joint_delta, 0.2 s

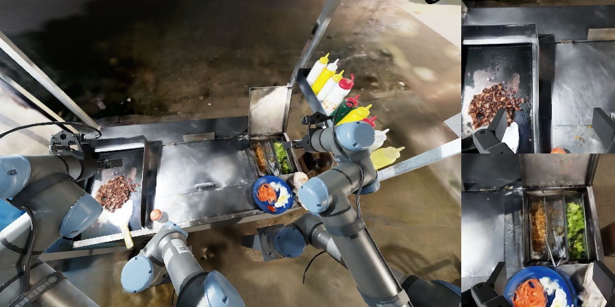R joints -73 -54 -113 -78 81 15, 372 -381 406, 45 -3 -89, -3 -100 2, 87. L joints -45 -53 -111 -84 70 40, 374 365 420, 49 1 -87, -1 -100 -1, 88. Camera 67 3 982, 46 -15 -88, -17 -98 8

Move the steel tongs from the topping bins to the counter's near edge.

R493469493513503484500
